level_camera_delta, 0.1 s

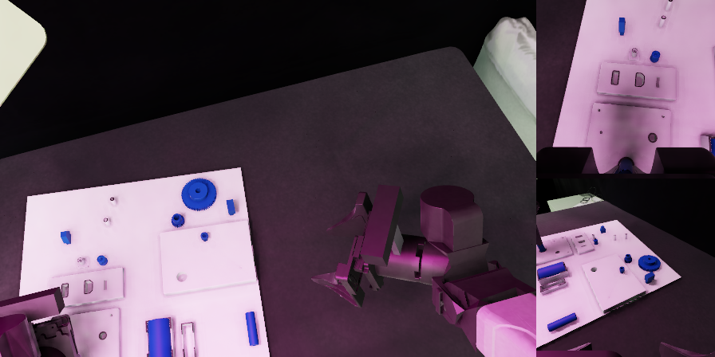R 93 661 217, -86 42 30, 33 0 94, 73. L -272 718 75, -15 82 55, 97 1 26, 14. Camera 769, 1 89 46, 100 -1 0

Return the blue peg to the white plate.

R500500500500500500501 L500489502504500501486
